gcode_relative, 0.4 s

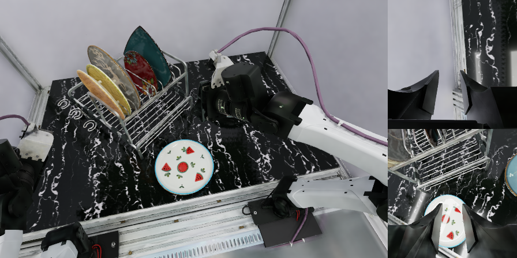R 264 -92 250, 76 46 -46, 38 -89 -26, 30. L 186 412 200, 72 43 -54, -7 -74 -67, 36. Camera -120 2 716, 56 -11 -82, -20 -98 0

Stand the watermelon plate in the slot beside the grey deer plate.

T1 G91 G1 X2.0 Y-35.8 Z-34.4 A6.0 B7.9 C0.0 S29.8
